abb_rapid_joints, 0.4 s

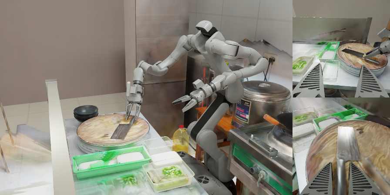R joints -15 -21 -41 -100 16 -69 30, 586 67 121, 36 53 -77, 83 -56 0, 51. L joints 129 -4 -9 -163 -6 18 -5, 335 262 242, 92 0 -39, 0 -100 -1, 119. Camera 1097 1663 880, -34 -88 -34, -93 36 0
T_ROB_R: MoveAbsJ [-15.4,-20.8,-41.4,-100.1,15.7,-68.7,29.6], vmax, fine, tool0;
T_ROB_R: g_MoveTo 51.1;
T_ROB_L: MoveAbsJ [128.5,-3.8,-9.2,-163.4,-5.9,17.7,-5.4], vmax, fine, tool0;
T_ROB_L: g_MoveTo 118.8;

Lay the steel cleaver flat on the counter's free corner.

T_ROB_R: MoveAbsJ [-16.9,-21.1,-42.1,-97.9,15.2,-65.2,29.3], vmax, fine, tool0;
T_ROB_R: g_MoveTo 40.9;
